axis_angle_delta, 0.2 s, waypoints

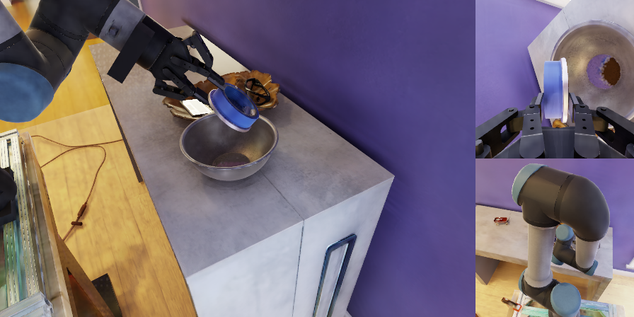R 437 -59 175, 63 -37 -69, -59 34 -73, 30. Camera 223 -538 440, 37 67 -64, 85 -52 -6

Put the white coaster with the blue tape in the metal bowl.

position: 0.0 -1.5 0.1; rotation: -0.27 -0.73 0.63 0.4; gripper: 0.0
